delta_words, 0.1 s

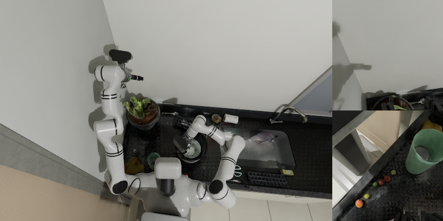R 97 1158 361, -27 94 -20, -60 0 80, 20. L -155 759 649, 15 78 61, 97 -1 -23, 62. Camera 1358, 1 86 50, 100 -2 0

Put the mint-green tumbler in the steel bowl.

R left 81 up 14 near 30 tipnear 5 ccw 4 tipleft 10 open 1
